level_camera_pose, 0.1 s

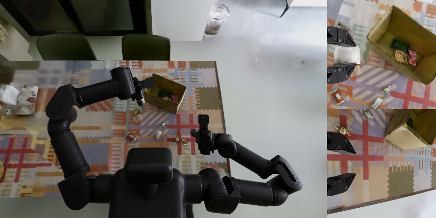R 223 1095 263, 5 90 43, 100 -5 0, 48. L -123 1049 444, 4 99 15, 26 13 -96, 40. Camera 1237, 1 94 34, 100 -1 0
R556774316505590543600495500048 L469762361504599515526513404040

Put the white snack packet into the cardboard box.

R556774316505590543600495500049 L480757370508597522517520404036
